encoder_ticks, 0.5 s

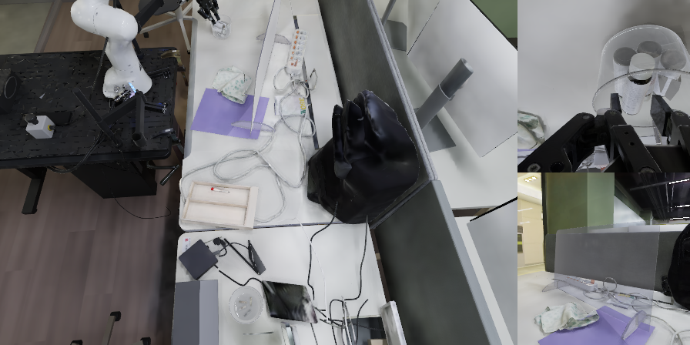R joints 64 33 -5 -116 -47 132 133, 377 425 86, 46 -36 -81, 60 80 -2, 35. Camera 507 -1047 1150, 3 45 -89, 100 -7 0
2780,2422,1994,731,1513,3552,3564,35

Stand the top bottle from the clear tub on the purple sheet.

2777,2447,1976,735,1482,3584,3590,35
